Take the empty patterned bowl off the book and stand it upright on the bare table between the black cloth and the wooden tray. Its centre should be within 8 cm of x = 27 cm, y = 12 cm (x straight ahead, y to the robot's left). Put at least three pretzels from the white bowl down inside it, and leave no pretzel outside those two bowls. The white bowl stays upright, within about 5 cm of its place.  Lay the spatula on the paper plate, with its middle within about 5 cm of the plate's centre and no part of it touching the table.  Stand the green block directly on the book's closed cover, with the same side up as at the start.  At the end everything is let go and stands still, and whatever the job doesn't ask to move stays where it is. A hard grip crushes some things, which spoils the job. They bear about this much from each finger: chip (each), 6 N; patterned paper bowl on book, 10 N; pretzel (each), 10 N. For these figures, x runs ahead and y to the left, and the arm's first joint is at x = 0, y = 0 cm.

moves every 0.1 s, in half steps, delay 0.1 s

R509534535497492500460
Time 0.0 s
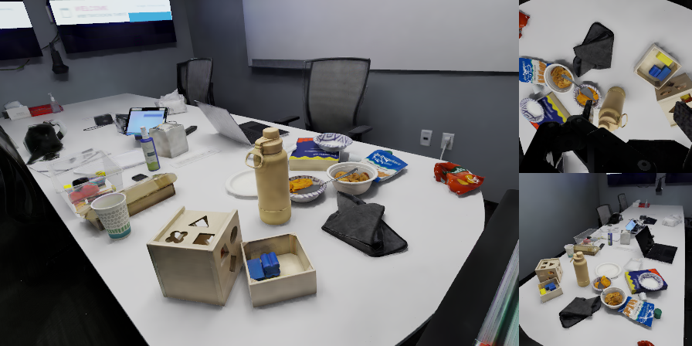C526 R531497362508597523427521435087e634437296

R518566568494486500460
R527596599492478500460
R532612616492474500466
R534616622492472500475
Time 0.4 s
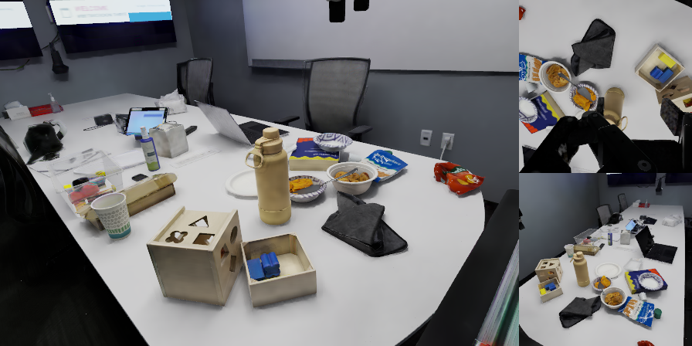C526 R532505370506598520431518430059e633436298

R533614621492472500485
R533610621493472498495
R532608619493472498500
R530610621493472498500
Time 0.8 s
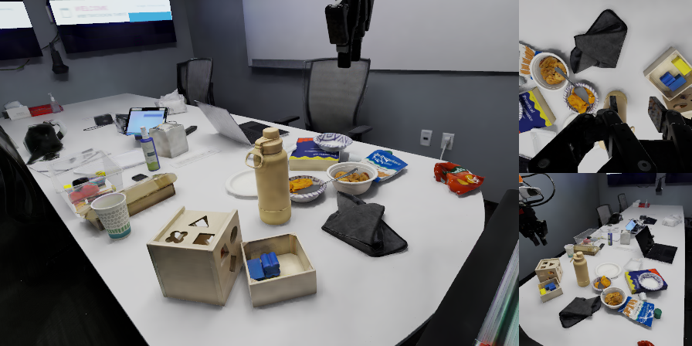C526 R537522387503599515440514421040e629432305

R530610621492472497500
R530612623492472497500
R529612625492470497500
R527614626492470497500
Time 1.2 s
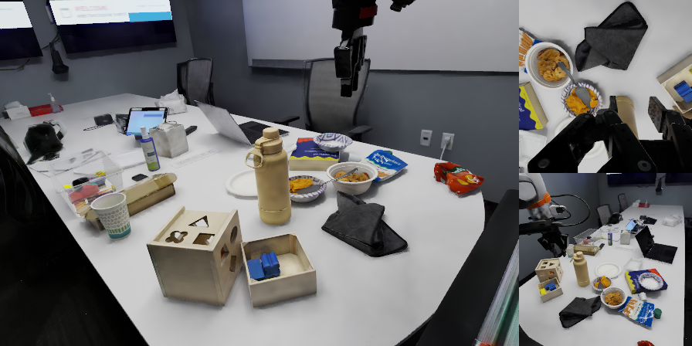C526 R542539403501599510451509413040e619428318

R527612629492470497500
R525610633492472497500
R522610636492472497500
R520616633490472498500
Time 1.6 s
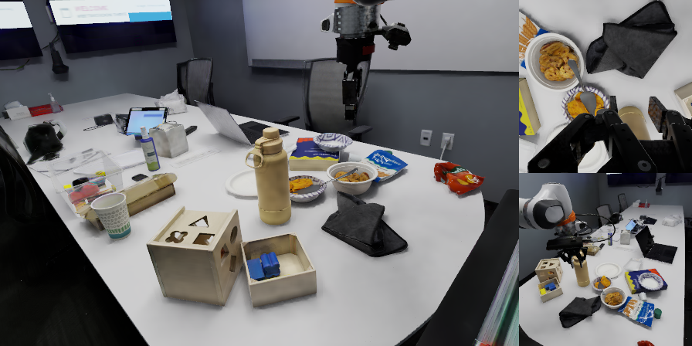C526 R548555419500600506463506407040e608427335

R516622628490472501500
R512632621492476500500
R511640614493480501500
R506634594497488500500
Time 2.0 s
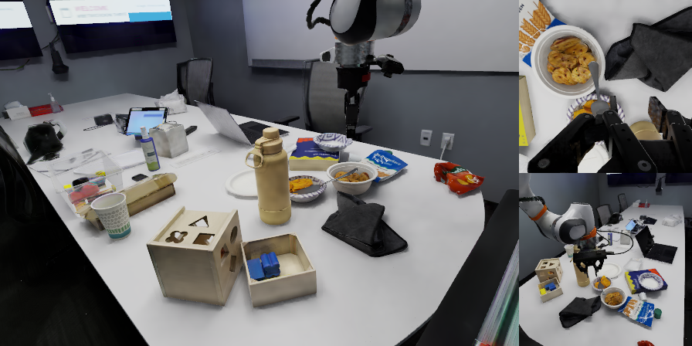C526 R553572434500600501475501403040e595432354

R501628579499492501500
R494600559
R489574548
R487540536
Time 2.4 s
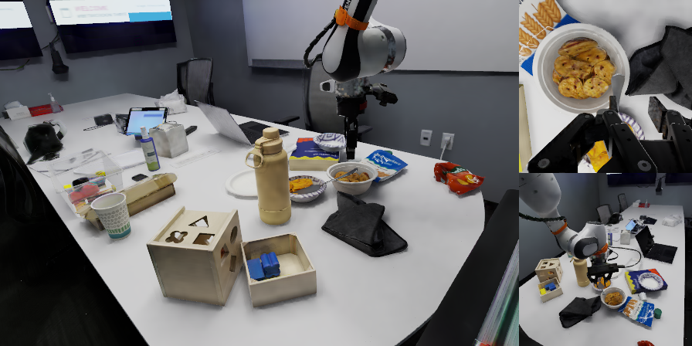C526 R555591443502600499478500402040e585441369

R487516528
R487500522
R489492518
R491492514
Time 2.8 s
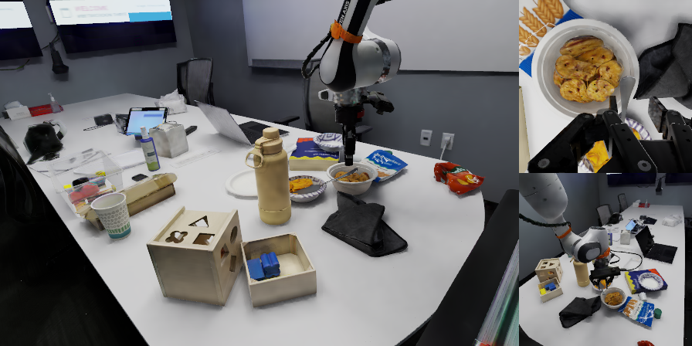C526 R555595445502600499479500402040e583444373

R492494512
R494494511
R495496507
R497498503
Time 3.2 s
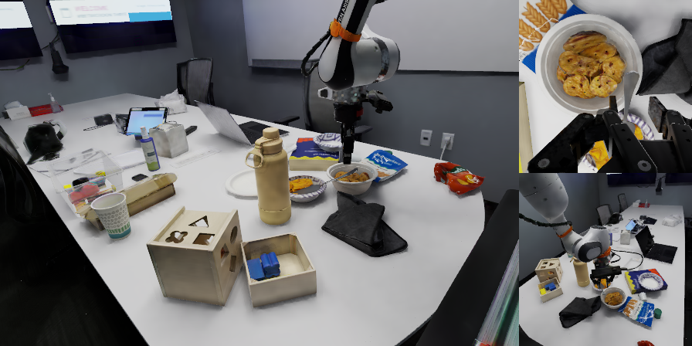C526 R554594447500600500479500402040e583444374

hold
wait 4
R506524495
R512548489499496499500
R513564488
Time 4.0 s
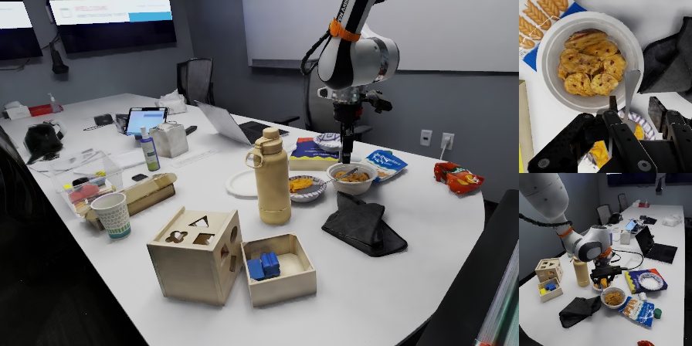C526 R553595447500600500480500402040e583445374

R513572488
R509566492
R504560496
R500538500
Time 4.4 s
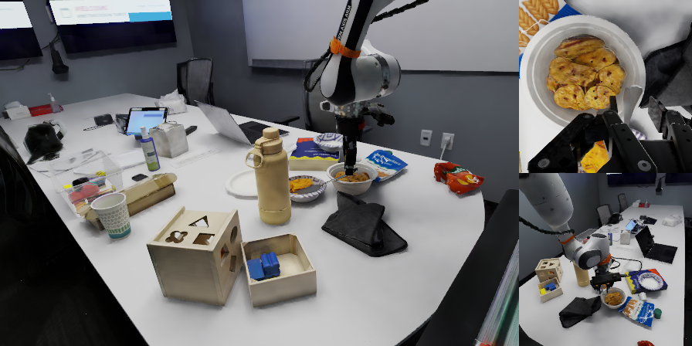C526 R555604445501600499481499402040e581449379

R498522504
R497508505501498501460
R497500505501498501460
R498500504501500501463
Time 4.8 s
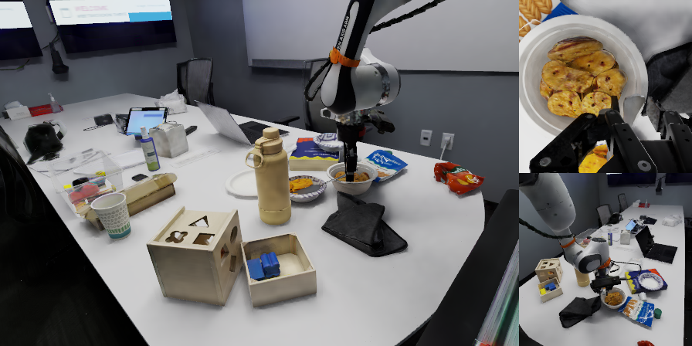C526 R555608445501600499481499402031e580452381

R498500504500500500473
R500500503500500500481
R500500503500500500482
R500500503500500500482
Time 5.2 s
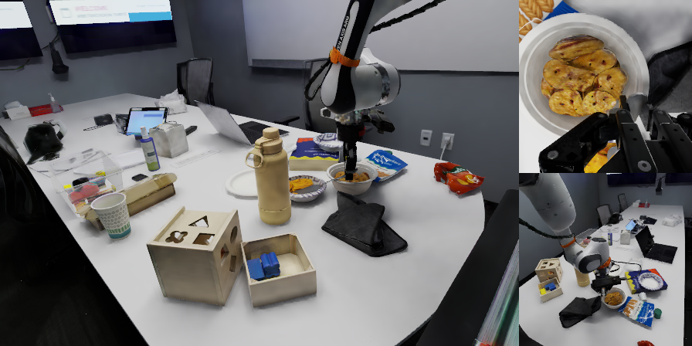C526 R555608445500600500481500402018e581452381

hold
R503494497
R507486493
R512472489
R519458485
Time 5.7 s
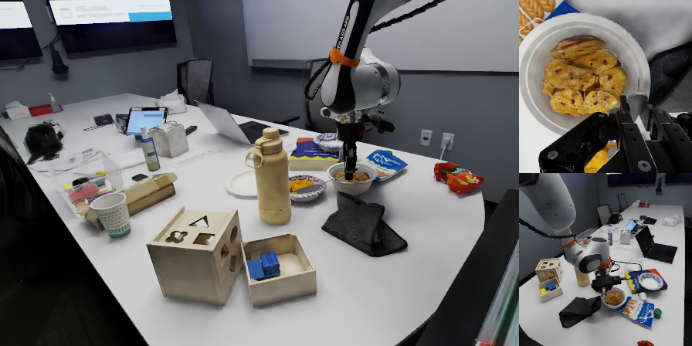C526 R555608445500600500481500402018e581451381

R519432485
R521406481
R518386476
R518372473
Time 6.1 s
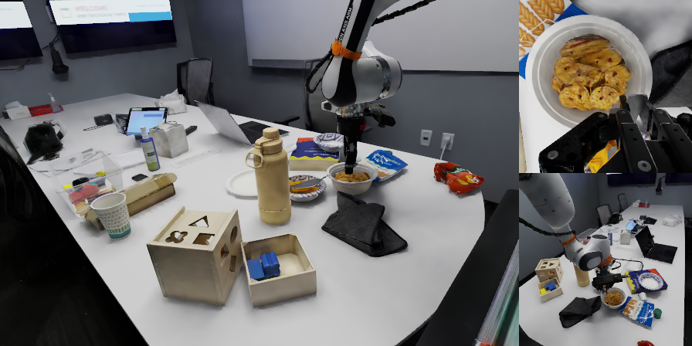C526 R556602447499600501481501402018e583448378

R519400470
R520430469497498494490
R520462466497498494490
R520484466496498493490
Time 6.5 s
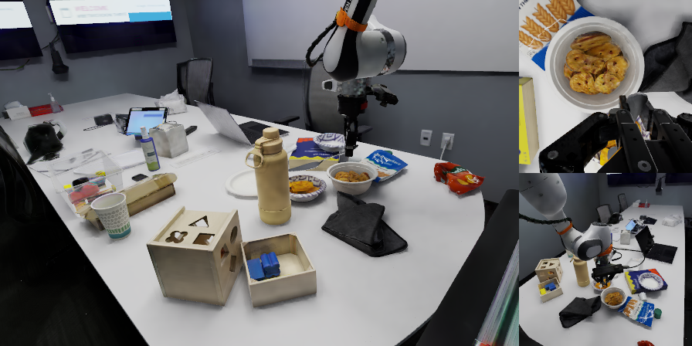C526 R556590447497600501481501402018e587442372

R519490470496500493490
R517490474496500493490
R511486479
R506484486
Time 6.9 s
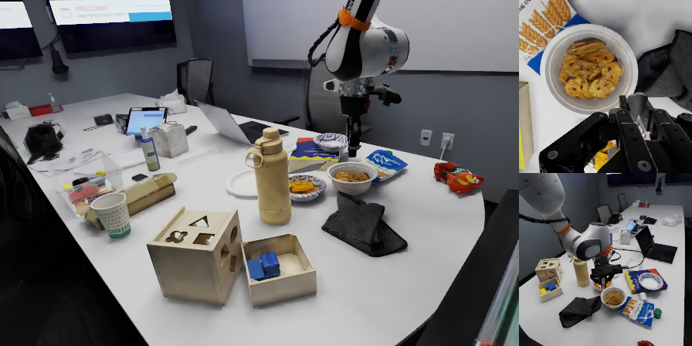C526 R557590445500600500482500402018e587441370

R503488492
R502492496
hold
hold
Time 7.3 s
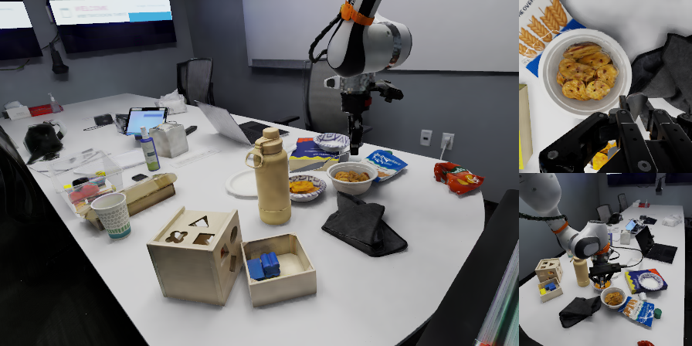C526 R558587443501600500481500402018e588439368

R500506503
R498506504
R498506504
R498506504
R498506504
R498506504
R498506504
R459512529501500507490
R421518555504500513490
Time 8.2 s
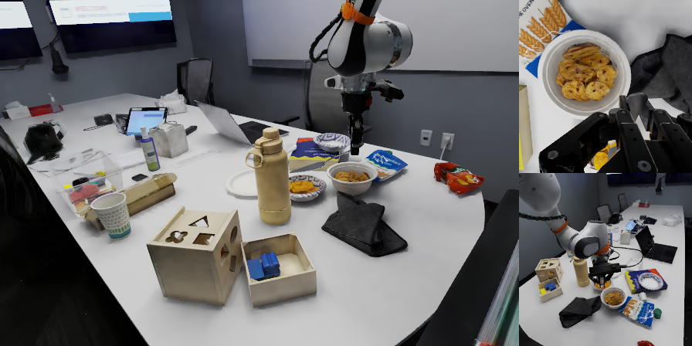C526 R558587443501600499481500402018e588439368

R384524580503500519490
R363530596504500523490
R357536604504500526490
R357540607504500526490
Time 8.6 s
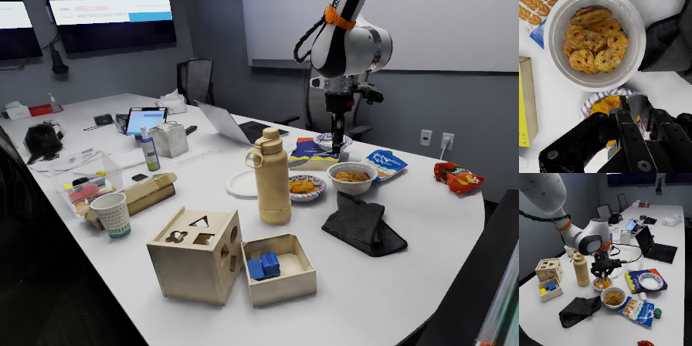C526 R544588451495600502481501402018e584444373

R358540608503498527490
R359538610503498527490
R358542608504498529490
R360546607503498530490
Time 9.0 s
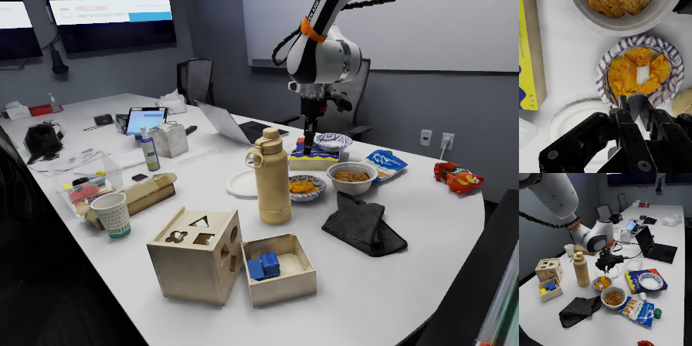C526 R525592464485599504481501402018e579454383

R376562595501498526490
R392576583502498523490
R424596562501500516490
R448608544499500511490
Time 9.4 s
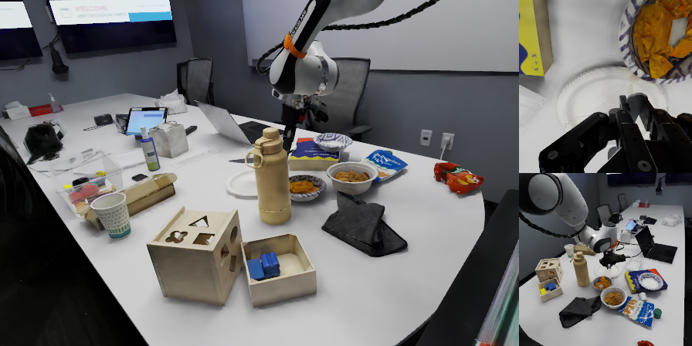C526 R509600474476597505481501402018e575468391

R467602532499500511490
R476592527501500510490
R479572524504498510490
R482556524504498510490
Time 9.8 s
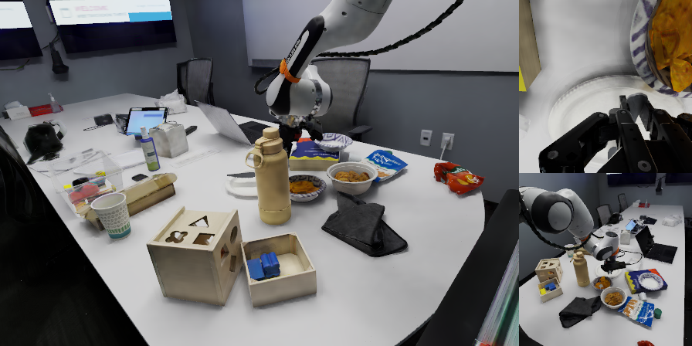C526 R506614476476597504481499402018e572480396

R482532522504500510490
R485516522504500510490
R485504519505500509518
R488502516504500507518
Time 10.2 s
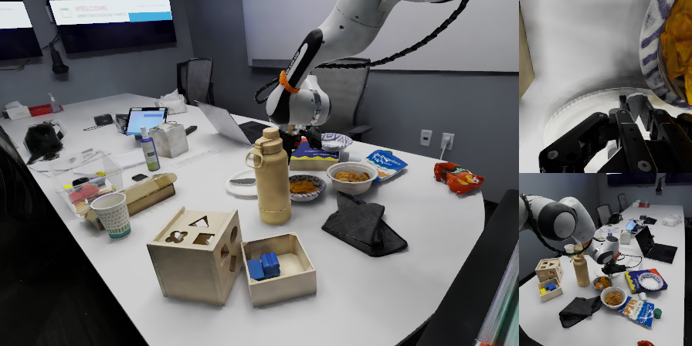C526 R506619477475597504481499402018e571485398

R488502514504498507518
R489504512504498507510
R491504511502500509500
R495506507
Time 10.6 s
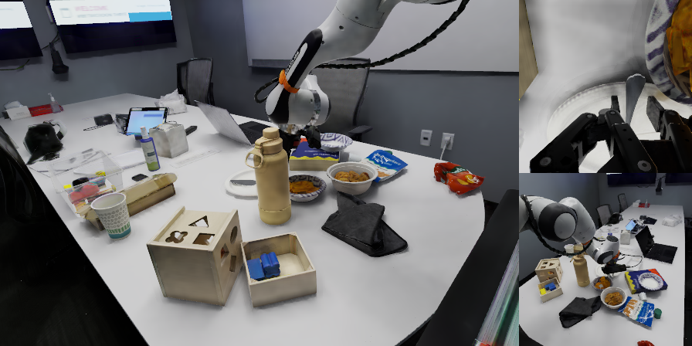C526 R504619478473596505482500402036e572486398

R498504504
hold
hold
R496498498
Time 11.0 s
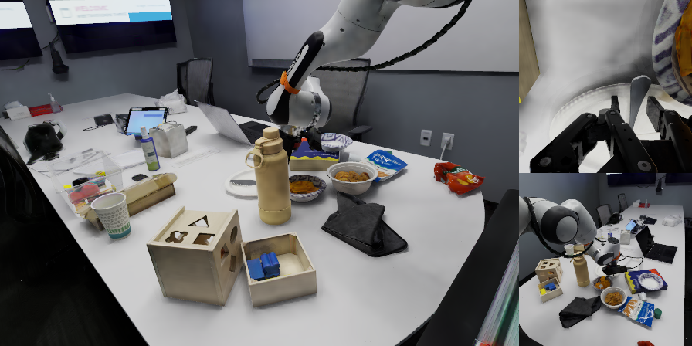C526 R504620479471596505481500402036e573487399

hold
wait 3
R501456499
R504414499
R518376502
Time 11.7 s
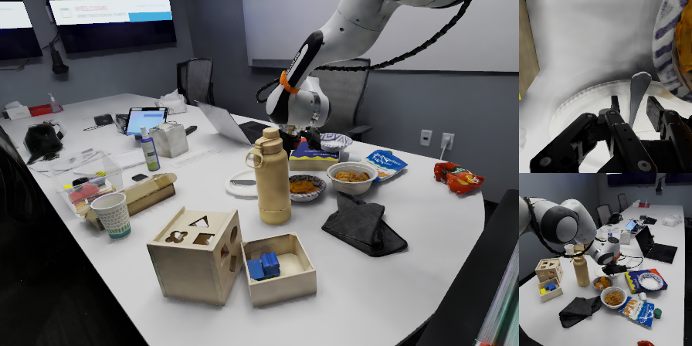C526 R503619480470595506481500402036e573486399

R535352501
R568364495486520505493
R597386494474540513493
R626420497466556522495
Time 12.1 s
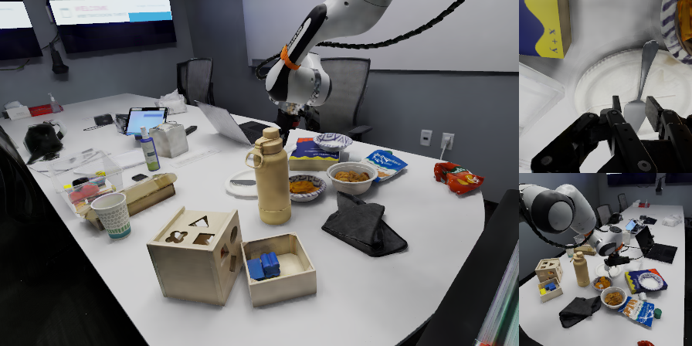C526 R505601486467594509477501403031e577477397

R643448501462564526500
R651466504460568530500
R650472508459570532500
R643472509460570533500
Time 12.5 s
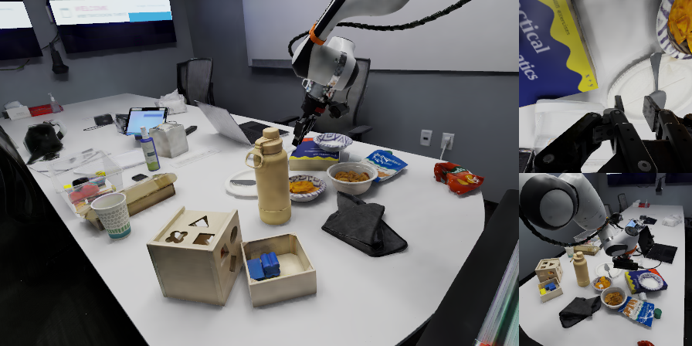C526 R525594492455589508449482416028e590470399

R638468510460570533500
R634466512461570535500
R631466511461570535500
R628468514461570535500
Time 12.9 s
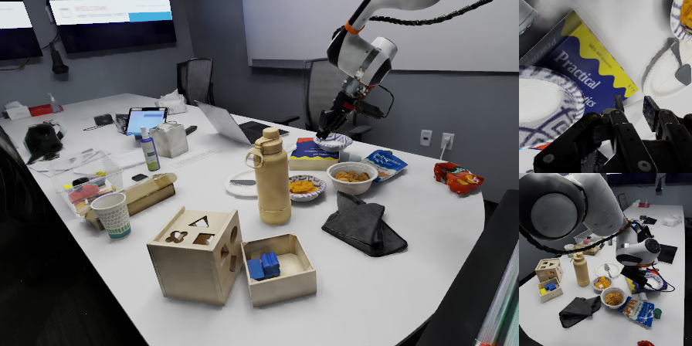C526 R547592499444581513428460443028e605469401

R627470515460570536500
R615484515461570538500
R605498516461568538500
R584514513462568539500
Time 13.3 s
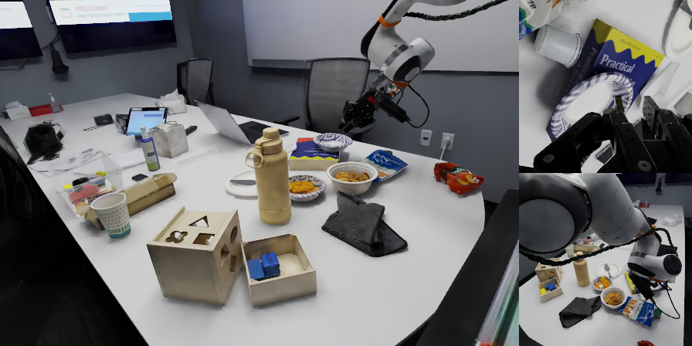C526 R568590506436573524423440479028e617469401

R566530514462568539500
R545538511464564538500
R535542515468558534500
R525534516475546526500
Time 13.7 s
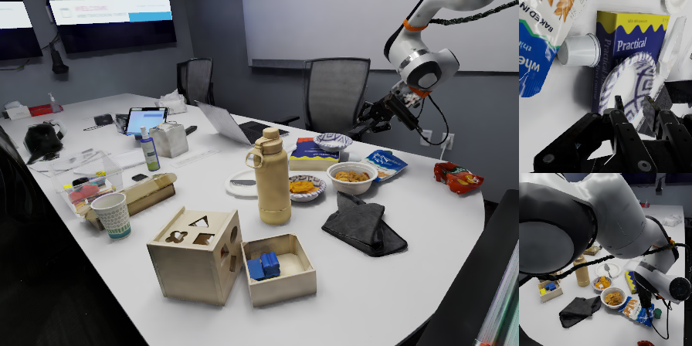C526 R579594508433566535434426514028e624472401

R518528517479536519500
R509514513487524512500
R504506510490516507500
R500500506493510504500
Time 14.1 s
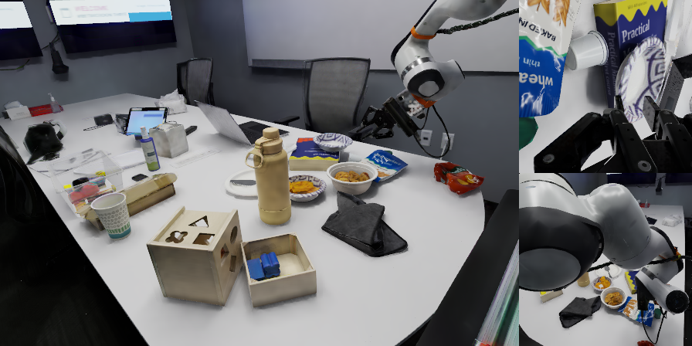C526 R583598510434563540445422530028e626476402

R500498503494506503500
R499498501496504501500
R500500500496504501500
hold
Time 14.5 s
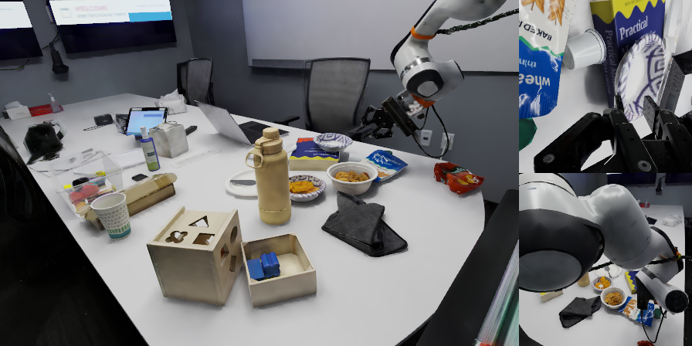C526 R582598511434563541446422532028e626476402

hold
hold
hold
hold
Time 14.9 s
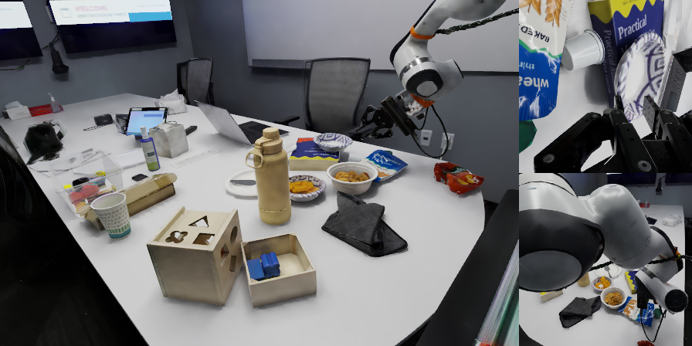C526 R582598511434563541447422534028e626476402

R490520504499500501500
R478538512498500504500
R471548518
R466554525498500504500
R464550529
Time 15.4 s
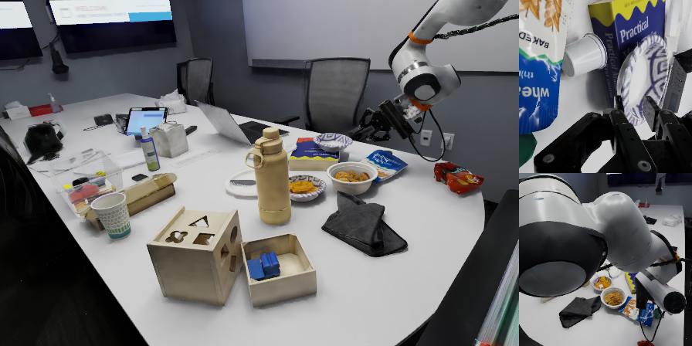C526 R580601511433562541449422535028e626479404

R461546532
R461536532
R463528531
R467520529
